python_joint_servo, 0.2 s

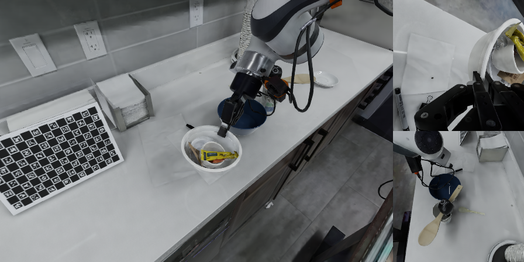R joints 22 15 -7 -116 55 116 -33, 516 309 140, -20 69 -69, -21 66 72, 9. Camera 256 618 570, 53 -43 -73, -63 -78 1
arm.servo_j([0.381, 0.266, -0.123, -2.017, 0.954, 2.022, -0.583])
arm.gripper.move(0.009)

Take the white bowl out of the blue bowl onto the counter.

arm.servo_j([0.399, 0.410, -0.090, -1.800, 0.842, 1.884, -0.585])
